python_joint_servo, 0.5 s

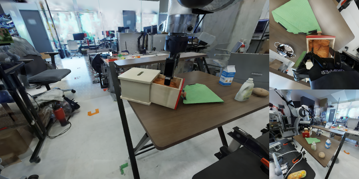R joints 11 31 5 -116 -1 151 -29, 587 184 97, 4 6 -100, -71 70 1, 70. Camera 244 441 268, 85 -27 -45, -32 -95 -4
arm.servo_j([0.200, 0.539, 0.090, -2.022, -0.019, 2.629, -0.503])
arm.gripper.move(0.070)

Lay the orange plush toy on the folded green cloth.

arm.servo_j([0.207, 0.621, 0.083, -1.992, -0.024, 2.705, -0.499])
